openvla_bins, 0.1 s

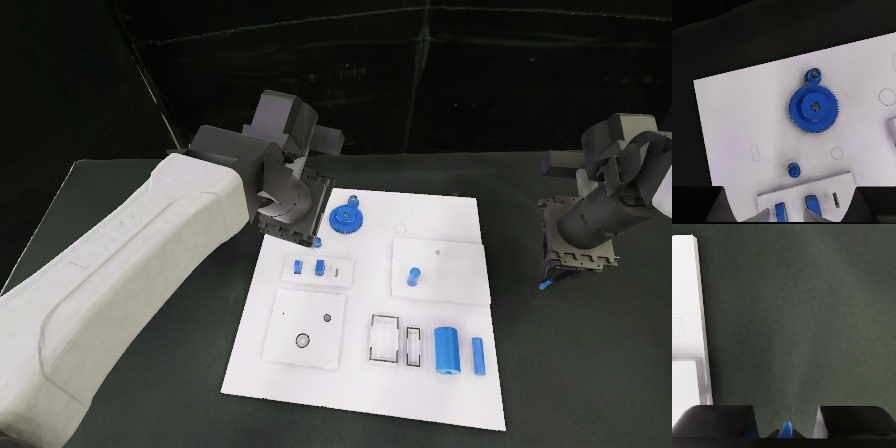R 321 82 521, 6 39 92, 99 11 -11, 10. L -54 26 537, 20 14 97, 93 28 -23, 29. Camera 533, -4 -56 -82

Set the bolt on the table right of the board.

128 129 129 127 128 128 0 129 128 128 128 128 128 104
